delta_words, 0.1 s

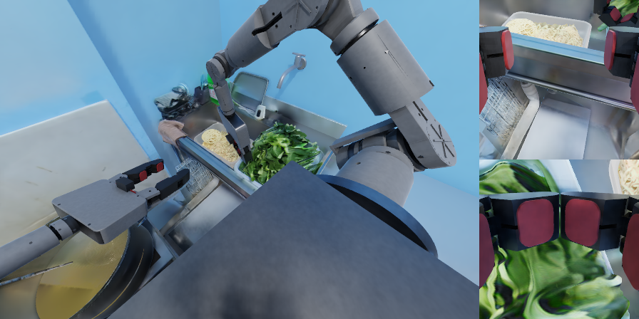R 25 606 534, 21 97 11, -46 0 89, 1. L -254 468 348, 39 42 82, 90 1 -43, 106. Base. Head -42 50. Camera 856, 0 76 65, 100 0 0

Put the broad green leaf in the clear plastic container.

R near 2 ccw 2 close 1 L right 0 tipaway 0 close 1 B500500500 E501501
